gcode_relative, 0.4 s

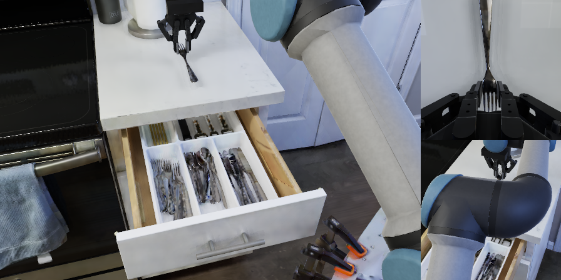R 800 -333 57, 1 0 -100, 69 72 1, 21. Camera 199 470 584, 40 -63 -66, -85 -53 0

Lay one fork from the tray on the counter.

G91 G1 X0.3 Y0.4 Z-0.1 A0.0 B0.0 C0.0 S0.0
